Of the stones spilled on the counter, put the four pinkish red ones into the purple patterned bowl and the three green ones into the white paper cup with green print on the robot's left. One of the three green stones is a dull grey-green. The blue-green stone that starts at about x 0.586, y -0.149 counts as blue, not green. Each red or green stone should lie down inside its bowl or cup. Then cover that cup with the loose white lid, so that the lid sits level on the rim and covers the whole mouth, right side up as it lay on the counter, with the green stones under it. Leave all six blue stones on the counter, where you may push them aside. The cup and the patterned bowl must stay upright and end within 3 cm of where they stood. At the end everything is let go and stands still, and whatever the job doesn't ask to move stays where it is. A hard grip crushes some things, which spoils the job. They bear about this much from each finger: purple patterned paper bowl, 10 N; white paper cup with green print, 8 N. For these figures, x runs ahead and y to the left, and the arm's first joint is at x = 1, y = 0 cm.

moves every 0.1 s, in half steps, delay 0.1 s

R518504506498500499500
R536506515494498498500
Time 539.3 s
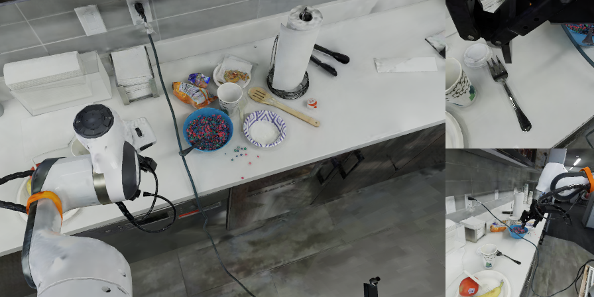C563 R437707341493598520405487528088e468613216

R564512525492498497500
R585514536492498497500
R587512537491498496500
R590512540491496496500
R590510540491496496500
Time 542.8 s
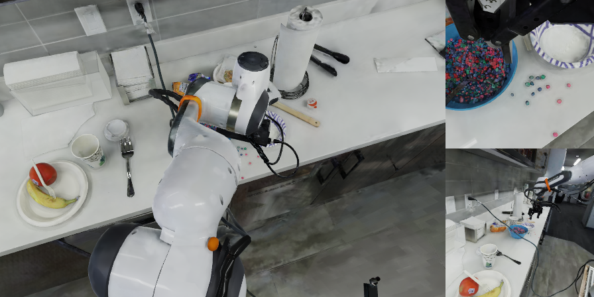C563 R516723373500600502404499527088e481622262

R523498502496496499500
R519498502
R513496500
R511496498
R511496498
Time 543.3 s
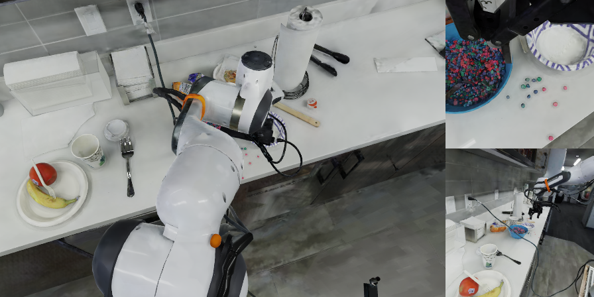C563 R518724374500600502404499526088e482623264

R510496497
R510496500
R508498499
R506500499
hold
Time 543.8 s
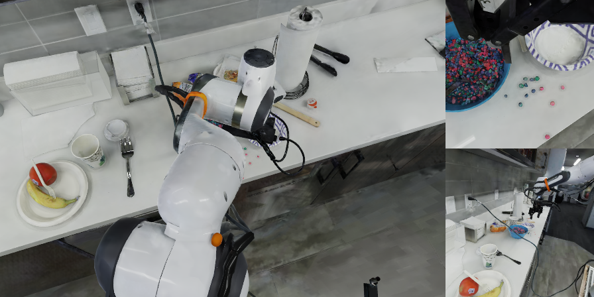C563 R519723374500600500403500525088e482623264

hold
hold
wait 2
R506512499500500500460
R514524498500498500460
R528548499500496500460
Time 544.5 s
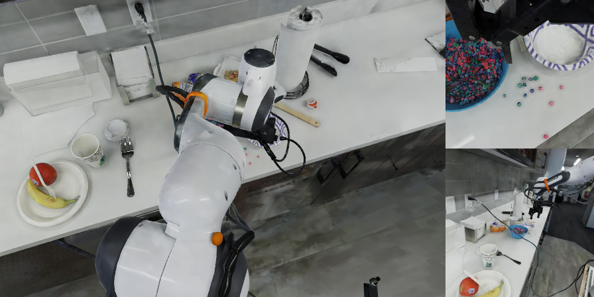C563 R519724373500600500403500525082e483624265

R540566500500496500460
R535556503503496500465
R534556508506496499474
R527550510506496499483
R523544510506498499492
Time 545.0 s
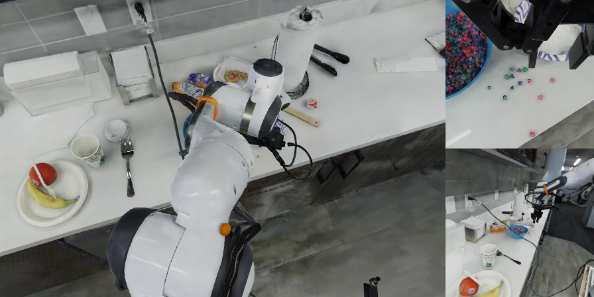C563 R525733372500600497402501522037e485626269

R516532509506498499500
R514526511507498500500
R513524510507498500500
R513522510507500500500
R513522510507500500500
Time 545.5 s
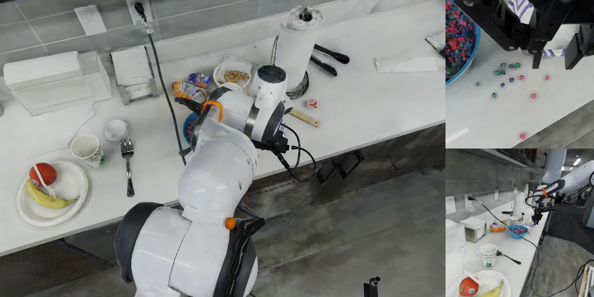C563 R529739372500600497402501520033e486628271

R510520510507500500500
R507518510507498500500
R507518510507498500500
R508520509507498500500
R507516510506500502500
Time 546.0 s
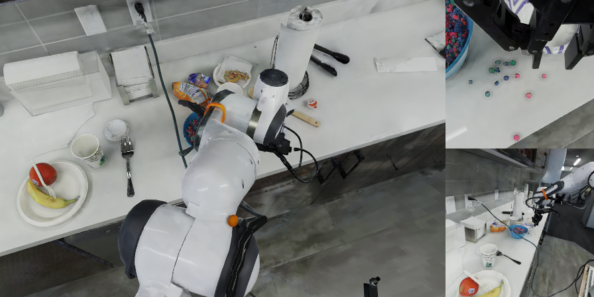C563 R530742372501600497402501519033e487629272

R506512509506500502500
R502506511507500500500
R500504513507502500500
R498502513507502500500
R499502512507502500500
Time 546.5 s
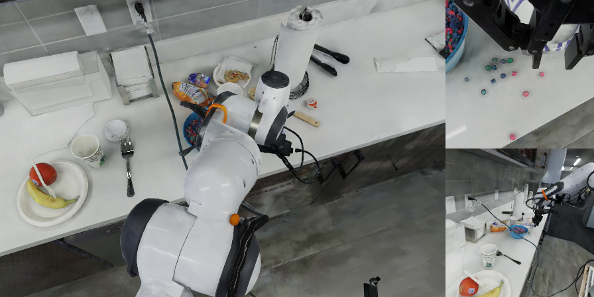C563 R531743372501600497402501518033e488630273

R497504510506502502500
R496504505
R494504501
R497502498
R496502495
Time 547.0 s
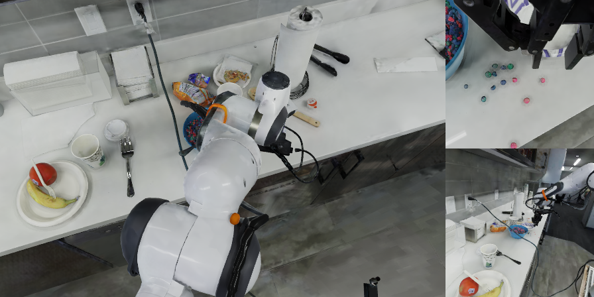C563 R531743374501600499402501519033e488630273

R498500496
R498500496
R498498496
R498498496
R500498497
R500496497
R500496497
R498496499
R498510499500498500489
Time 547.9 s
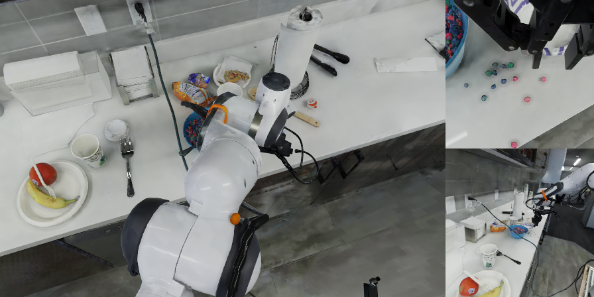C563 R531744373500600499402500519033e488630273

R498524499500498500489
R498540499500496500491
R500550500
R499554504
R501554508
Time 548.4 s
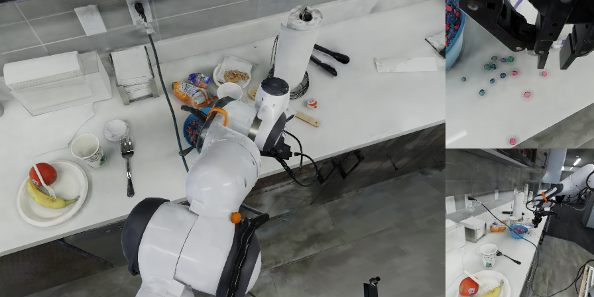C563 R531748372500600500401500517022e488630274

R501550508
R500546510
R500534510
R500530510
R500526510
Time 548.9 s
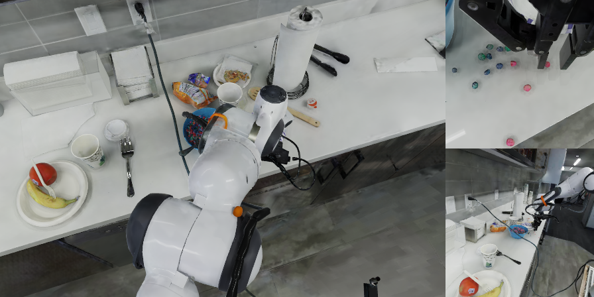C563 R531755372500600500401501517022e489633276

R500522510
R500522510
R498522509
R498522509
R498522509
